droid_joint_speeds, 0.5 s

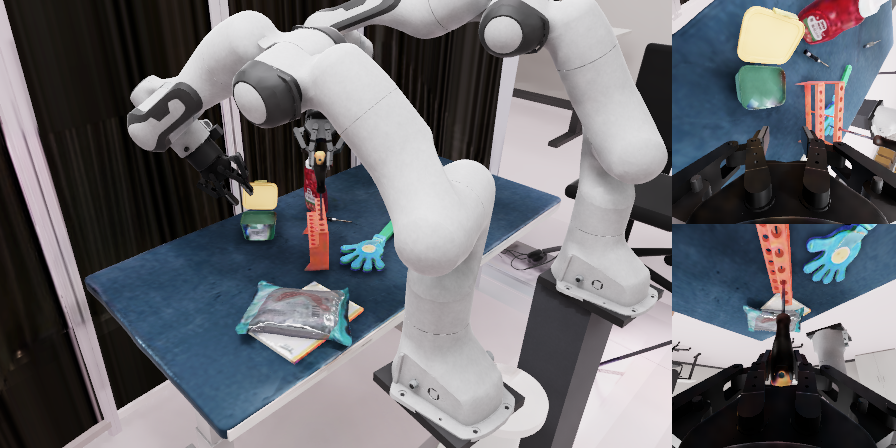R joints 45 32 -25 -90 54 85 1, 460 163 252, -60 48 -64, -63 -78 0, 26. L joints 26 44 -18 -78 -11 92 7, 611 299 148, -37 -47 -80, -50 -63 59, 40. Camera -463 809 735, 69 -52 -50, -60 -80 0

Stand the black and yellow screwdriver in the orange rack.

[-0.02, 0.09, 0.04, -0.04, 0.02, 0.09, -0.08, 1.00, 0.00, 0.00, 0.00, 0.00, 0.00, 0.00, 0.00, 0.53]
